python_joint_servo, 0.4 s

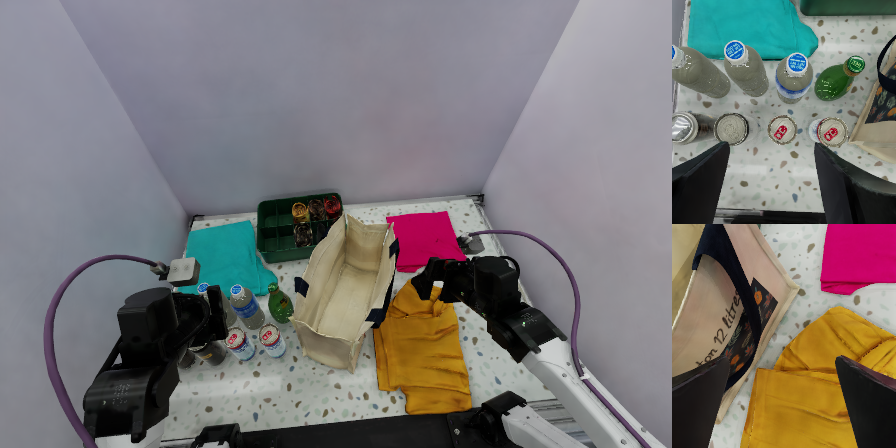R joints 16 54 47 -21 -2 20, 300 -197 231, 83 29 -48, 14 -94 -32, 85. L joints 0 49 73 -61 -2 -2, 222 309 307, 79 4 -62, 5 -100 0, 69. Camera -42 51 901, 62 -4 -78, -9 -100 -2
right.servo_j([0.278, 0.945, 0.825, -0.374, -0.042, 0.356])
right.gripper.move(0.085)
left.servo_j([-0.003, 0.860, 1.270, -1.073, -0.040, -0.031])
left.gripper.move(0.069)

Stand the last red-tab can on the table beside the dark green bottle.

left.servo_j([0.040, 0.899, 1.362, -1.236, 0.026, 0.021])
